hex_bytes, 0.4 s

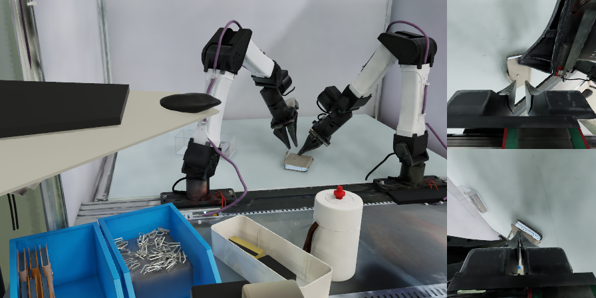R 262 503 1345, -64 75 18, 70 66 -28, 0. L 224 464 1319, 49 87 5, 83 -44 -34, 18. Camera 534, 0 35 94, 100 0 0

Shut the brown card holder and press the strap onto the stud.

8098037FD801800800FFF8007FD80A7F97FA805CC7
